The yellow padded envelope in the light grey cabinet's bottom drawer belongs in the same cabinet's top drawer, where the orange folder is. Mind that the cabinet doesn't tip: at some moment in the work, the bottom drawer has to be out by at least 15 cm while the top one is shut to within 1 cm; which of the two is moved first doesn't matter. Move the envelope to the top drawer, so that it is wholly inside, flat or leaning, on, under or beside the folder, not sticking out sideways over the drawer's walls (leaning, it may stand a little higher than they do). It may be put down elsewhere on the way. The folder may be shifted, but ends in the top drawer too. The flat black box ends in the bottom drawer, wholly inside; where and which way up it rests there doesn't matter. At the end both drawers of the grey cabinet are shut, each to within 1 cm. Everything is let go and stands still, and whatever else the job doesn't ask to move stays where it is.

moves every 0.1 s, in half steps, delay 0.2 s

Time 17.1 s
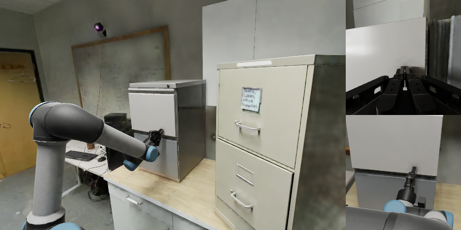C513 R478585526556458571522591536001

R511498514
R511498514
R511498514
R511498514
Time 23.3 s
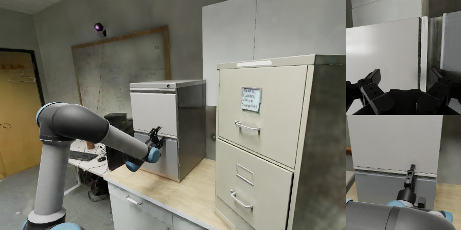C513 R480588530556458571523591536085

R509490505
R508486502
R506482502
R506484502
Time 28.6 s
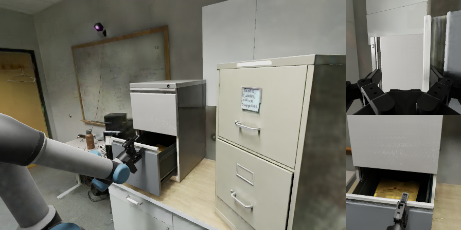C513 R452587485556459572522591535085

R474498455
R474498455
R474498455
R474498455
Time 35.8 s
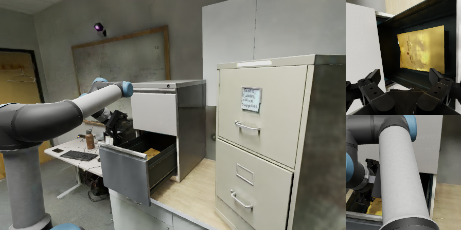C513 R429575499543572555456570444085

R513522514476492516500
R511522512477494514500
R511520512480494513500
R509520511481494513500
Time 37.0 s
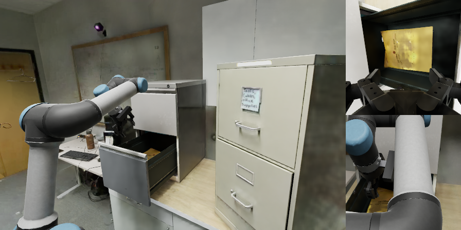C513 R433577502528586543452551429085

R505518506488496507500
R505518506488496507500
R504516507488496507500
R504516507489498507500
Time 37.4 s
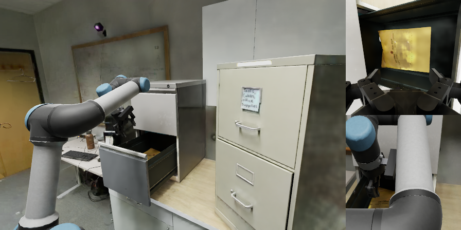C513 R433578502526588540452547426085

R506516508489498507500
R505518506489498507500
R505516506490498505500
R503516503493498504500
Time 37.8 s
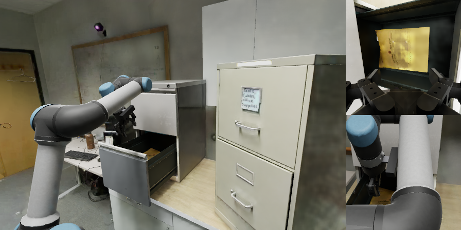C513 R434578503523590537451544425085

R501516502493498502500
R499516502
R499514502
R499514502
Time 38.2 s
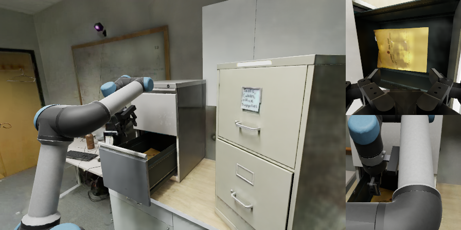C513 R434578503522591535451542423085

R499510502
R500506500
hold
hold
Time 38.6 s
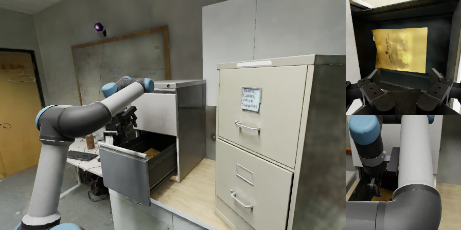C513 R435580504522592534451540422085

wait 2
R504526507
R513598527495500503500
R525688541489500507500
R530772546485500510500
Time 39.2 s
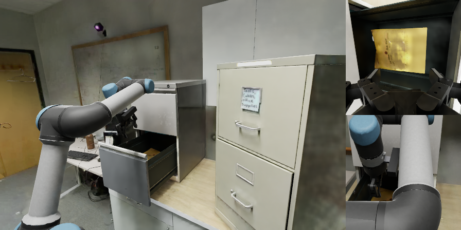C513 R435582504521592534451540422085

R527736535487500509500
R522750523487500509500
R514706508489500507500
R510652503492500506500
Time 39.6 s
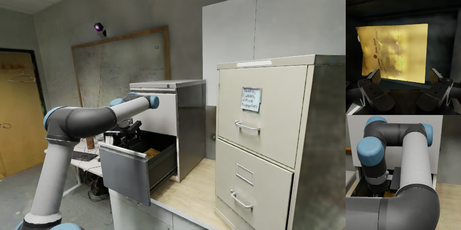C513 R438610509518594528450534420085

R506598500494502505500
R504554499
R504528499
R504514499
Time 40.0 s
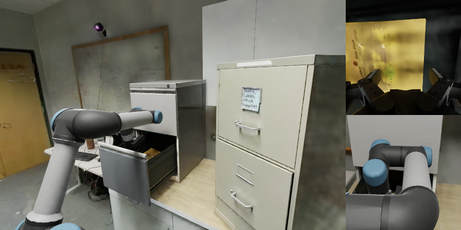C513 R439627510516595525450530419085

R502508501
R502504501
hold
hold
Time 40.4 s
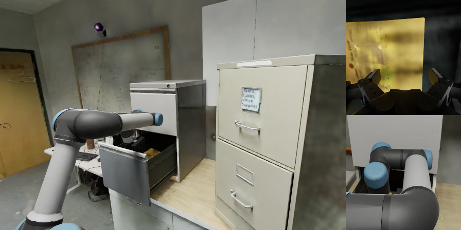C513 R439629510516596525449530419085

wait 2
R500510500
R501522502
R501534502
R501542502
R501546502
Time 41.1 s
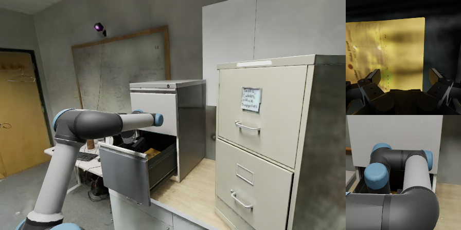C513 R439630510516596525449530419085

R501538502
R501540502
R501540502502498499500
R501544502
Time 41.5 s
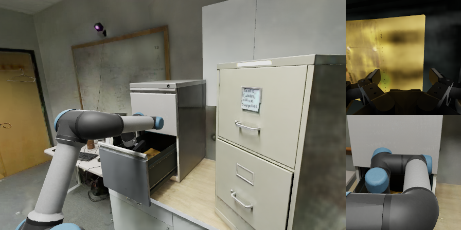C513 R439635510516596525449530419085

R501546502
R501548502
R501540502
R507526512503500497500
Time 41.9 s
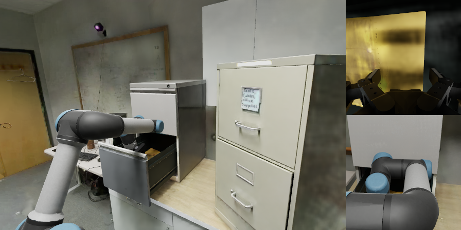C513 R440641511516595526449531420085

R512514522508500494500
R514506523508500494500
R518500530511500493500
R521496533513500491500
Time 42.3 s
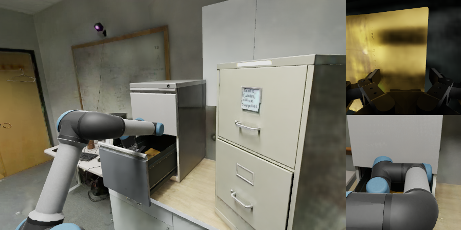C513 R441644512517594528449533420085

R519496533511500493500
R521494535513500491500
R522492538513500491500
R521494533513500491500
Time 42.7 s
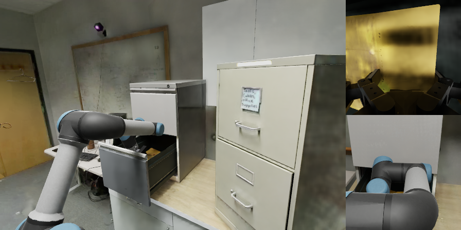C513 R443644516520593532450538422085

R519480528513500491500
R514468523513500491500
R511456518515500490500
R509444517515498490500
